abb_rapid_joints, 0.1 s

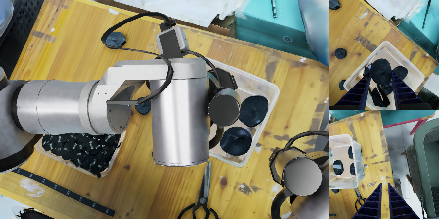R joints -40 -67 51 -132 -51 77 -8, 299 -199 129, 27 8 -96, -18 -98 -13, 15. L joints -55 13 -55 -91 24 102 -19, 385 3 108, 37 14 -92, 60 -79 12, 45. Camera 198 -147 854, 17 26 -95, 35 -92 -19
T_ROB_R: MoveAbsJ [-39.6,-67.2,50.8,-131.8,-51.3,76.9,-8.4], vmax, fine, tool0;
T_ROB_R: g_MoveTo 15.1;
T_ROB_L: MoveAbsJ [-55.5,13.4,-55.1,-91.3,23.6,102.1,-19.4], vmax, fine, tool0;
T_ROB_L: g_MoveTo 44.7;

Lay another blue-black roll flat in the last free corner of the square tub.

T_ROB_R: g_MoveTo 14.4;
T_ROB_L: MoveAbsJ [-58.3,13.1,-57.3,-88.9,25.5,101.2,-21.9], vmax, fine, tool0;
T_ROB_L: g_MoveTo 38.3;
